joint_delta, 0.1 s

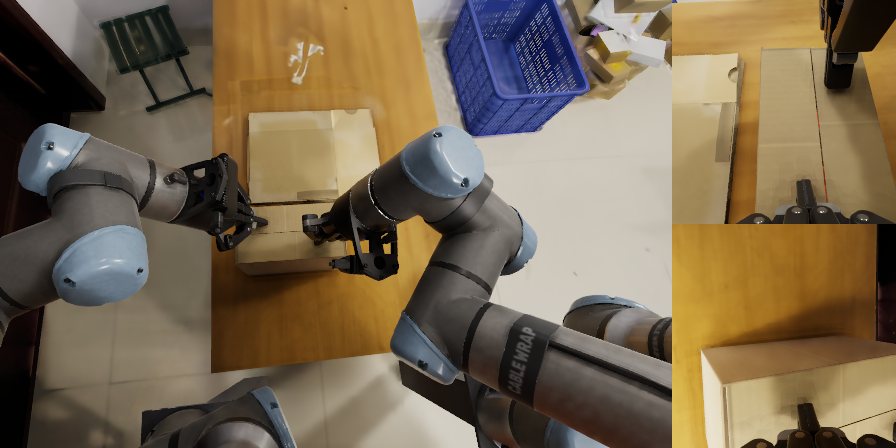R joints -37 -89 -131 -29 104 -123, 340 40 145, 1 43 -90, 2 90 43, 1. L joints -71 -81 -131 -72 57 115, 379 142 146, -2 -58 -82, -100 4 0, 0. Camera 182 60 743, 29 -8 -95, -11 -99 5

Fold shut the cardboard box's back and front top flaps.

R500500500500500500539 L500500500500500500540
